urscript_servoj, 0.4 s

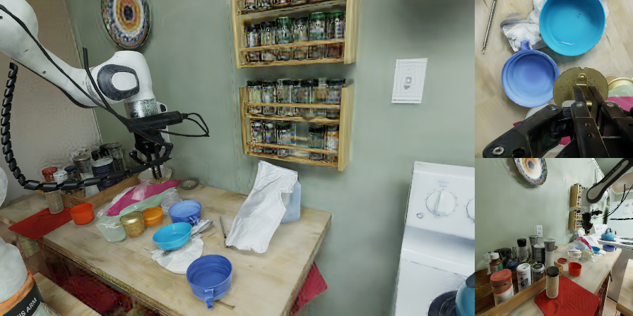R joints -33 -16 39 -142 5 126 -59, 432 32 202, -6 -12 -99, -87 50 -1, 10. Camera -82 -608 527, 78 52 -35, 53 -84 -8
servoj([-0.5673, -0.2810, 0.6838, -2.4760, 0.0885, 2.2016, -1.0277])
rq_move(225)

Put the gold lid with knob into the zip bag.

servoj([-0.5640, -0.2515, 0.6833, -2.4721, 0.0976, 2.2227, -1.0463])
rq_move(255)
